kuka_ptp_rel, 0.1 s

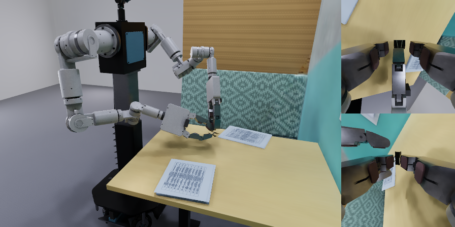R joints 101 -79 -143 -89 133 -38 -52, 590 -95 101, 91 25 -33, -14 -54 -83, 23. L joints -134 -102 146 -78 -33 81 -89, 601 -75 126, 19 -45 -87, 36 -79 49, 75. Torso joints 325. Base. Head 6 52. Camera 820 -1343 672, -33 88 -34, 93 36 0

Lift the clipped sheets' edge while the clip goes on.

R: GRIP(22.4)
L: PTP_REL {A1 -0.19, A2 1.18, A3 0.17, A4 -0.16, A5 -0.87, A6 -0.79, A7 -0.09}
L: GRIP(72.6)
